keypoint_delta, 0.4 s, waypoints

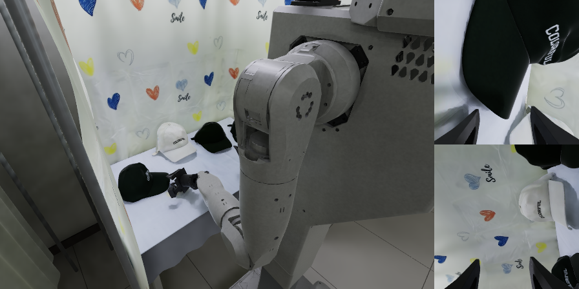R 98 631 942, -69 -2 72, -24 95 -20, 48. L -229 787 838, -83 37 43, -33 -93 18, 48. Base. Camera 826, 0 56 83, 100 0 0

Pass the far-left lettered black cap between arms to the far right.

R500500500501496501499504499 L499507503500494502502503500 B500500500
